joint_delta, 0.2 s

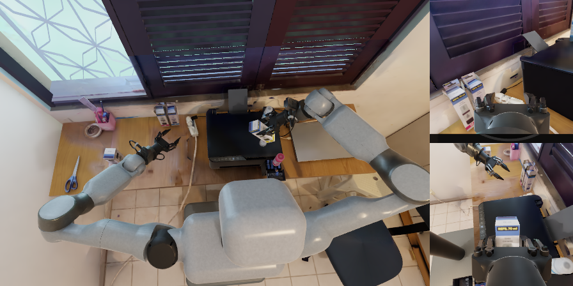R joints 97 38 -129 101 77 -21 -60, 450 -177 343, 10 55 -83, 98 -18 1, 49. L joints 123 18 -58 -108 -73 -12 2, 535 224 179, 71 -58 -39, -67 -73 -13, 69. Camera 4 51 1284, 39 -3 -92, -8 -100 0

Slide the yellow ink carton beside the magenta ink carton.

R456511561517549547540496 L471478508503534505555501
